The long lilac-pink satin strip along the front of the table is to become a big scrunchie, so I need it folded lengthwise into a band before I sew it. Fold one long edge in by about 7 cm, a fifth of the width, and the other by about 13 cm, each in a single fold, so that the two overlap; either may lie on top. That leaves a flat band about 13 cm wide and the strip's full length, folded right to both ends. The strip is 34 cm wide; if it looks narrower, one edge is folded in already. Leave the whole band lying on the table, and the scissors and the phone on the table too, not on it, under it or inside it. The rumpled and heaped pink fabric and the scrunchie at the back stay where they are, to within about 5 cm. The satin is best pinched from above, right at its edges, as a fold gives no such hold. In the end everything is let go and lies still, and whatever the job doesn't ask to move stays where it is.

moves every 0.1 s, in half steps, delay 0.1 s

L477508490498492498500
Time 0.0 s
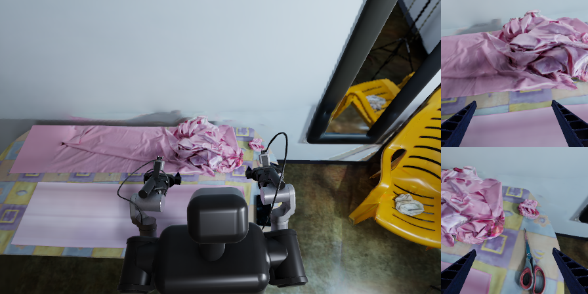C558 R541784402487558581599499517104e553779297 L430786396509560580599502487103e422781290

L456514482496482497500
L441520476494474497490e471496471
L440522471495474495490e459492467
L444520474494478497494
L442520474495476495492
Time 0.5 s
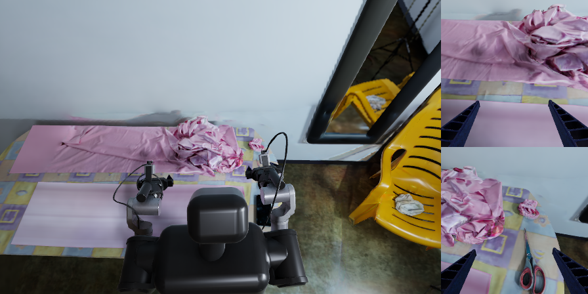C558 R541784402487558581599499517104e553779297 L418790392497562578600499505094e417780284

L438520469497474495493e469490468
L435524467494474497500e457486464
L463514479496488499500
L463514479496486497492
L448520471495478495492e480490476
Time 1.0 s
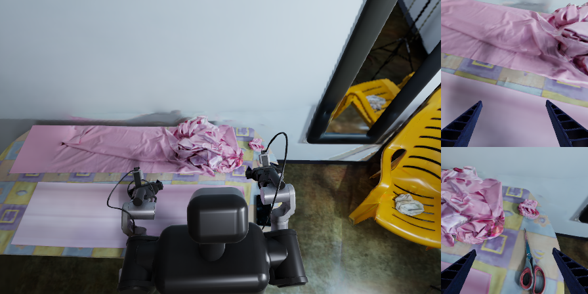C558 R541784402487558581599499517104e553779297 L404794385485565574597496524086e412778278

L441524466495474495500e474488475
L439524463494474497493
L439522463494474497493
L443522464494474497500
L444524462495474495493e483490481
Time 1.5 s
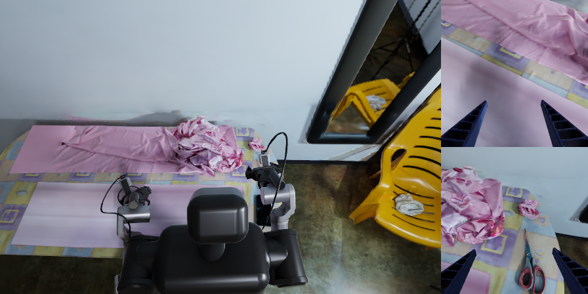C558 R541784402487558581599499517104e553779297 L390799377471569567589494545075e410777273

L442526458493474495493e477488480
L442524458492476497500
L446522458495474495492
L445524456495472495493
L446522458495474495500e488492488
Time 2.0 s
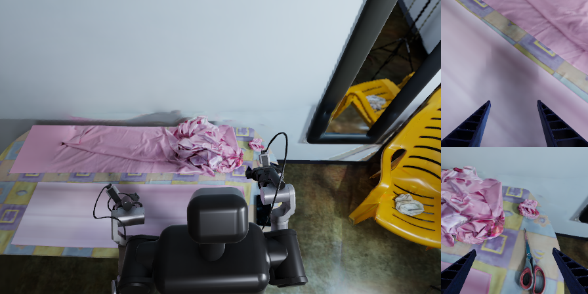C558 R541784402487558581599499517104e553779297 L376805367460573555576492565063e408775270

L447522456495474495493e482490487
L445522452492474497493
L449524453492474497500
L449522453495476495493
L450524449495476495493
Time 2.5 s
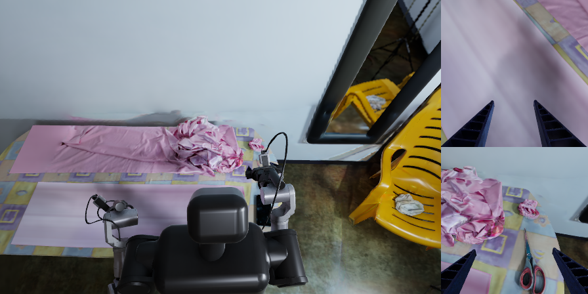C558 R541784402487558581599499517104e553779297 L362810356451577542558493581054e407774268

L448524447495474495500
L471516467496484497500e486490489
L472516465496482497493e483490491
L461520455495478495493
L457520452493476495500
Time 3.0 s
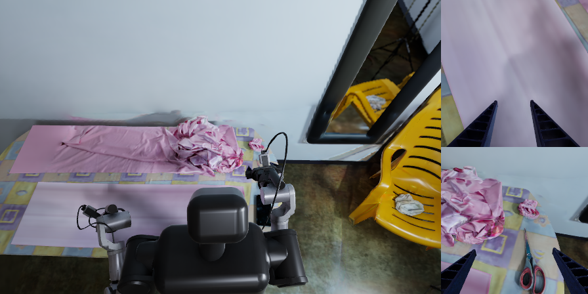C558 R541784402487558581599499517104e553779297 L352815346448580529542494591045e405773266

L457518452494474497492
L457520452494474497492
L460520451495476495500
L459522452495472495493
L459524452495470495493
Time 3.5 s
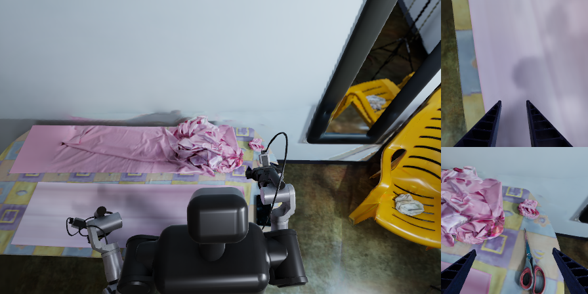C558 R541784402487558581599499517104e553779297 L341820333446583513520498598035e404773267

L470520464497476495500
L476522476498488498500
L481526482
L483524483498498500500
L489522482
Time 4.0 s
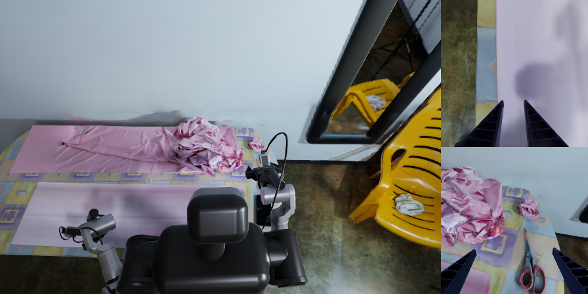C558 R541784402487558581599499517104e553779297 L334826326447584504506500600030e403773268

L490516488
L492514488500498498500
L493512491
L493510491
L493510491
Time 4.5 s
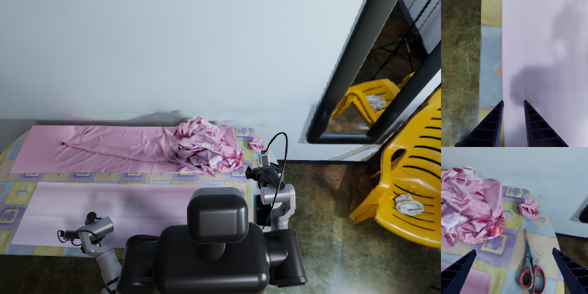C558 R541784402487558581599499517104e553779297 L332830323447585503505500600030e403772268

L493510491
L495510491
L497506493
L501502496
hold
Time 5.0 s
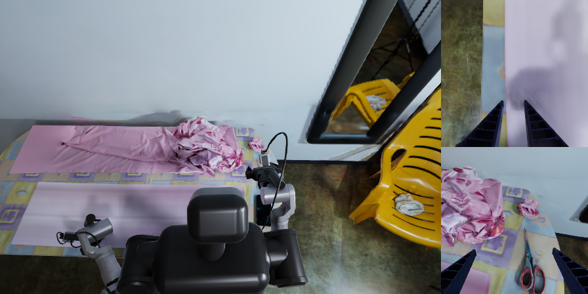C558 R541784402487558581599499517104e553779297 L331832322447585503505500600030e403772267

hold
L501512494
L499522492
L500522490
L501516492
L501508496498498500470
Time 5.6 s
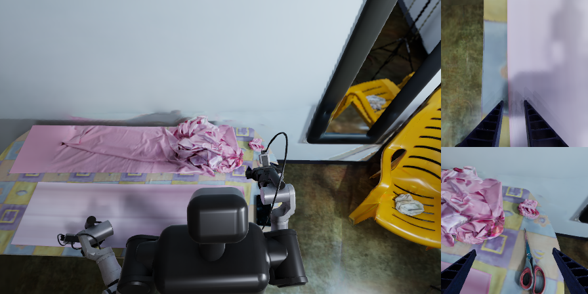C558 R541784402487558581599499517104e553779297 L331835321447585503505499600030e404773267

L500504498498498500471
L501500504500500500485
L501500504500500500492
L501500504500500500492
L499500504500500500492
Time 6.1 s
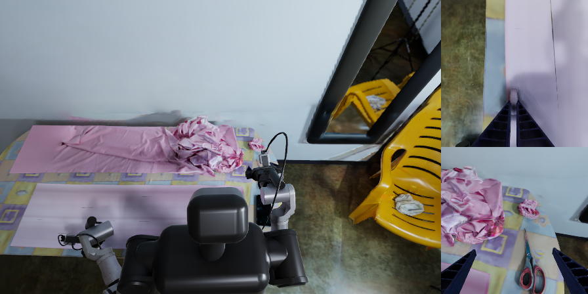C558 R541784402487558581599499517104e553779297 L331836320447585502504500600009e404773267

L499482504
L501468504
L500446514
L498432522
L498432538
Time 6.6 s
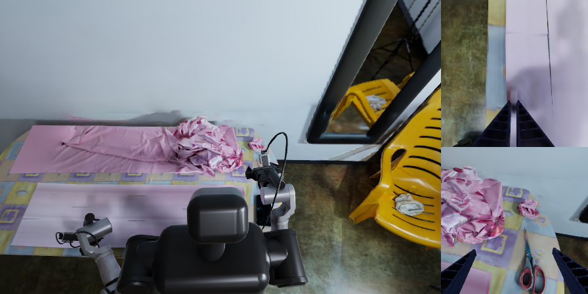C558 R541784402487558581599499517104e553779297 L331828322448585501504501600009e402772268

L500442547
L501458555
L502468559
L504488560
L504500562
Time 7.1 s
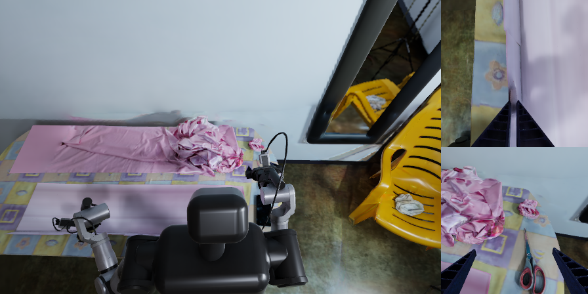C558 R541784402487558581599499517104e553779297 L331816334447585502504500600009e396770278

L504518558
L503530555
L503542543
L503542531
L503538521
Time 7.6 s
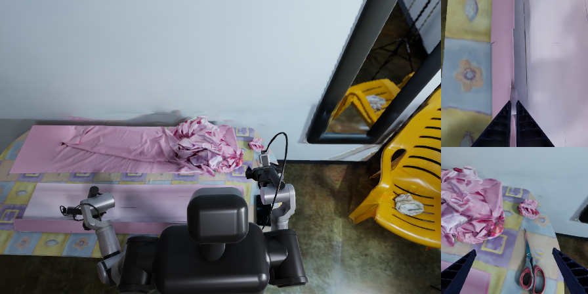C558 R541784402487558581599499517104e553779297 L332822347447585502504500600009e395770289

L504532513
L503528507
L502524502
L501520504
L502516502
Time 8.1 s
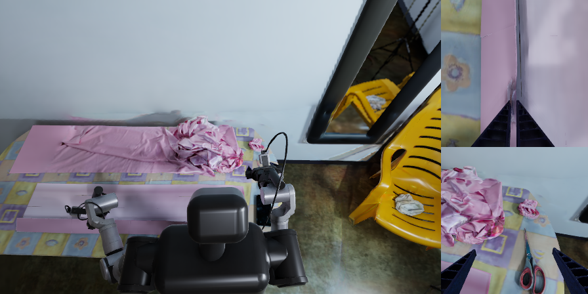C558 R541784402487558581599499517104e553779297 L332830350447585502504500600009e396771291

L502514502
L502514502
L502514502
L502512502
L502506502
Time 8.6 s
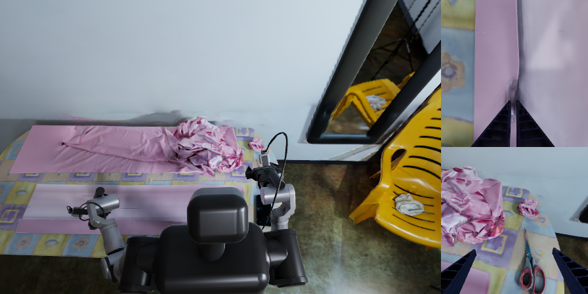C558 R541784402487558581599499517104e553779297 L332833350447585502504500600009e397771292

hold
hold
hold
L500502500502500500520
L500502500502500500520
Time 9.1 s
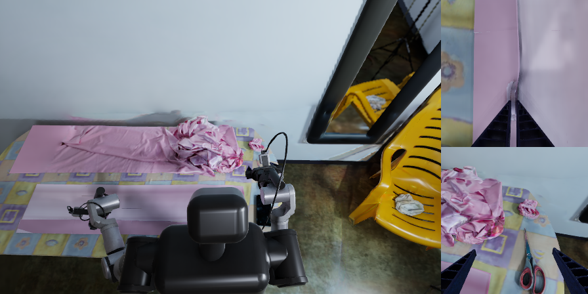C558 R541784402487558581599499517104e553779297 L332833350447585502504500600011e397771292

L500500498500500500514
hold
hold
hold
hold
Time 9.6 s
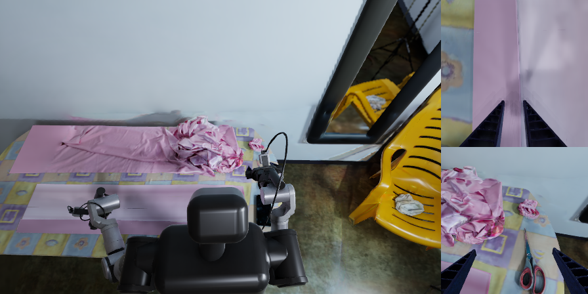C558 R541784402487558581599499517104e553779297 L332833351447585502504500600027e397771292

L500478500
L500456502
L506442536506500503500
L515442565512500502500
L521462581514502502500
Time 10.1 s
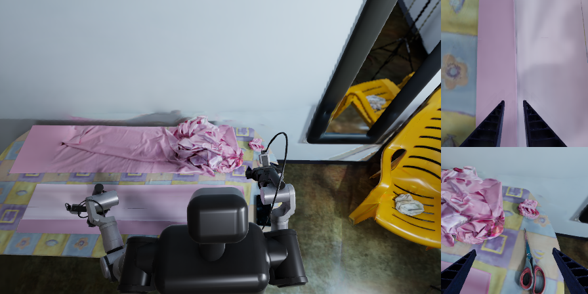C558 R541784402487558581599499517104e553779297 L333825354447585504504498600027e397771294

L519484576514500502500
L523498567512500500500
L521496566512500502500
L520496570512500502500
L523498569510502500500
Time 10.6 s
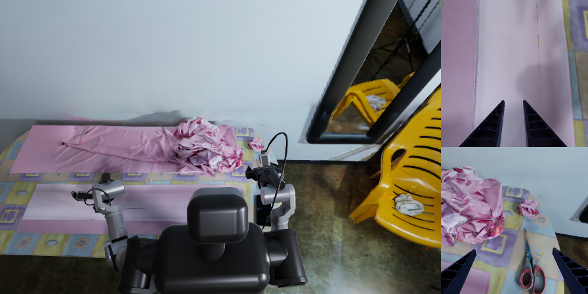C558 R541784402487558581599499517104e553779297 L338821372445583513503486599027e399770303

L521498568510500502500
L522498571512500502500
L523498569512502500500
L519502566512500500500
L521506566514500502500
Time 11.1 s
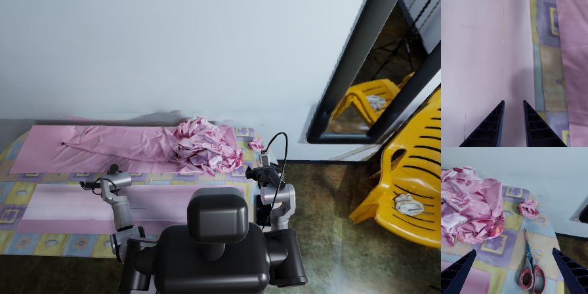C558 R541784402487558581599499517104e553779297 L343821389444580522503476597027e402768313

L522508561512500502500
L514506537506500501500
L507514519
L504526513
L506528511
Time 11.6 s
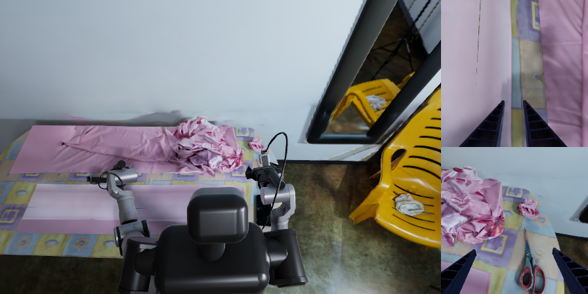C558 R541784402487558581599499517104e553779297 L345825399443578527503470595027e405766319

L506522511
L505518509
L505514507
L505510507
L505510509
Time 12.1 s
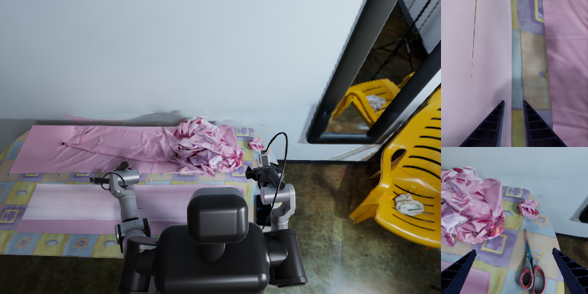C558 R541784402487558581599499517104e553779297 L346829400443578526503470595027e406766320

L503510509
L503510507
L503506507
L503500505
L503498505
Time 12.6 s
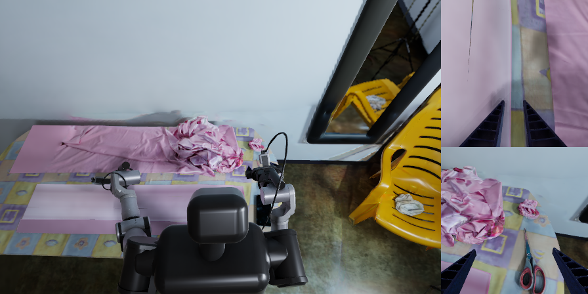C558 R541784402487558581599499517104e553779297 L346831401443578526503470595027e406765321

L501498504
hold
hold
hold
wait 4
L499512494
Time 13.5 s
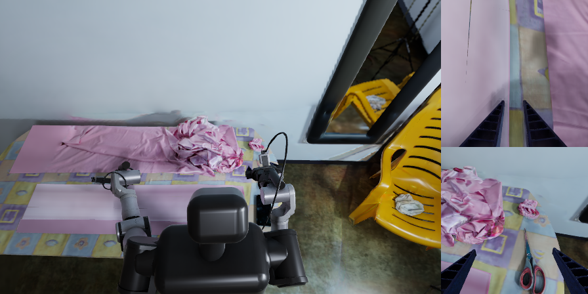C558 R541784402487558581599499517104e553779297 L347831402443578527503470595027e406765322

L500522488
L501526484
L500520488
L499512492500500500487
L501510494500500500487
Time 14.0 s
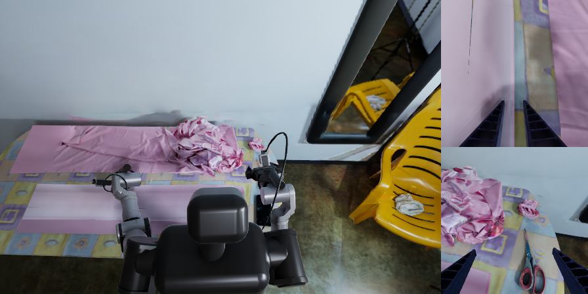C558 R541784402487558581599499517104e553779297 L346835400443578527503469595025e407766321

L501506496500500500478
L501504496500500500484
L501504496500500500492
L501504496500500500492
L500504498500500500492
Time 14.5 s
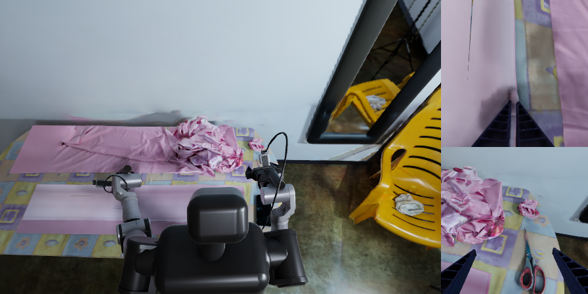C558 R541784402487558581599499517104e553779297 L347835400443578528504469595009e407766320

L501482496498500500492
L499462496
L498432489498500500492
L496414477
L494410466498500500492
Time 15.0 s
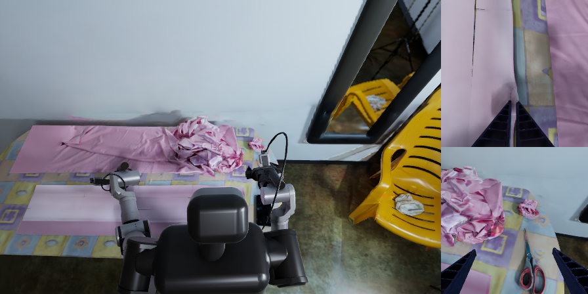C558 R541784402487558581599499517104e553779297 L347826397444579525504472596009e406767317

L494418454496500501492
L494426442
L495434434498500500492
L494452430
L493462434498500502492
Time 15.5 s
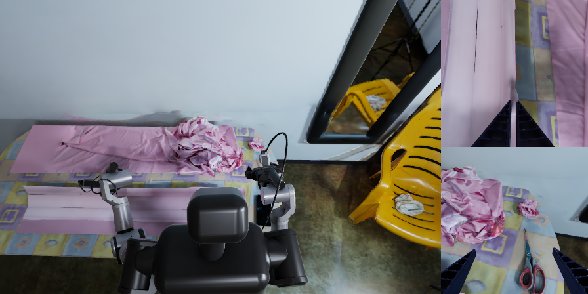C558 R541784402487558581599499517104e553779297 L346808383444580523504475597009e402770309

L495476444
L495484444498500502492
L495490432e509516457
L496494438498498500492e512514464
L496502440498498500492
